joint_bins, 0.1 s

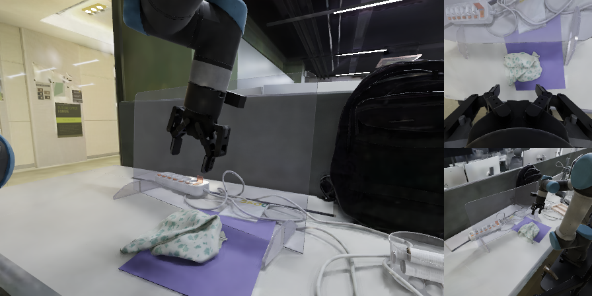R joints -219 -98 127 -109 -75 -32, 386 -60 209, 3 31 -95, -14 -94 -31, 85. Camera 14 -324 295, 88 45 -13, 45 -89 1

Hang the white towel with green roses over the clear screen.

127 132 128 127 129 123 255
